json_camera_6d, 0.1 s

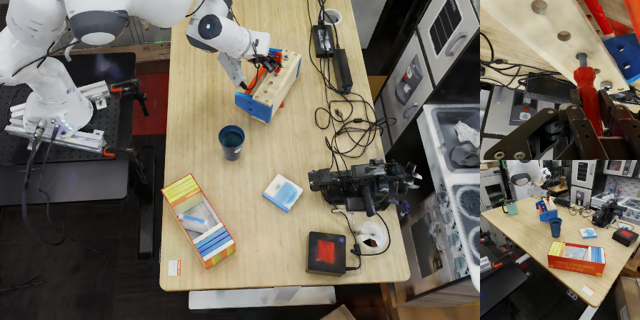R 116 -322 1348, 57 9 82, -45 -80 40, 24. Camera 1244, 0 -45 -89
{"arm": {"position": [0.116, -0.322, 1.348], "rotation": [-0.686, 0.599, 0.414, -0.454, -0.796, 0.400], "gripper": 0.024}}

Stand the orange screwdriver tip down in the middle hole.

{"arm": {"position": [0.117, -0.314, 1.363], "rotation": [-0.682, 0.601, 0.416, -0.456, -0.795, 0.401], "gripper": 0.000}}
